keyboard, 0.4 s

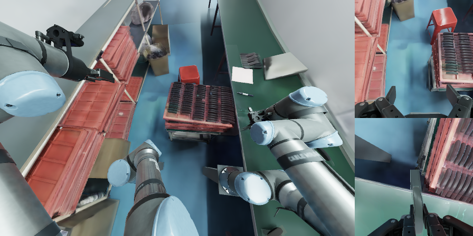R 417 604 196, 0 100 0, -19 0 98, 17. L -339 330 333, 3 88 47, 100 2 -9, 88. Camera 1009, -4 92 40, 100 5 0

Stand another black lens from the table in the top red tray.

R> a108 f18 w41 e6 x17
